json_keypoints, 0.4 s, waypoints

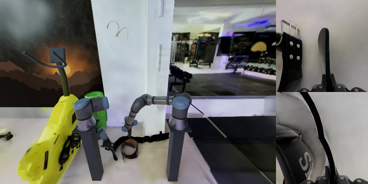R 461 80 86, -9 -12 -99, 98 -17 -7, 9. L 236 284 85, -19 -44 -88, -31 88 -37, 10. Camera -740 -78 1212, 94 2 -34, 2 -100 -2
{"right": {"points": [471.7, 94.2, 204.7, 447.2, 82.7, 86.9, 475.6, 77.9, 85.0]}, "left": {"points": [258.6, 336.4, 190.6, 231.5, 296.9, 79.5, 240.9, 270.5, 90.7]}}

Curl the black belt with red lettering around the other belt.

{"right": {"points": [471.5, 94.0, 204.6, 451.3, 81.8, 86.5, 471.0, 78.4, 85.2]}, "left": {"points": [263.4, 338.1, 190.2, 237.6, 295.4, 80.6, 243.4, 277.7, 87.9]}}
